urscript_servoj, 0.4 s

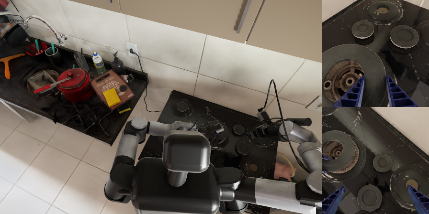R joints -63 -129 72 -109 -140 43 -132, 349 -441 173, 53 26 -81, 44 -90 0, 102. L joints -85 17 -76 -92 44 39 51, 340 -280 62, 25 -77 -59, -95 -31 0, 37. Camera -165 38 1162, 54 4 -84, 5 -100 -1
servoj([-1.1077, -2.2492, 1.2528, -1.9025, -2.4357, 0.7551, -2.3096]) # right
rq_move(3) # right
servoj([-1.4819, 0.2956, -1.3336, -1.6005, 0.7630, 0.6857, 0.8871]) # left
rq_move(163) # left

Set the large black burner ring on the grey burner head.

rq_move(0) # right
servoj([-1.4176, 0.2535, -1.3738, -1.5307, 0.6949, 0.6306, 0.8906]) # left
rq_move(195) # left
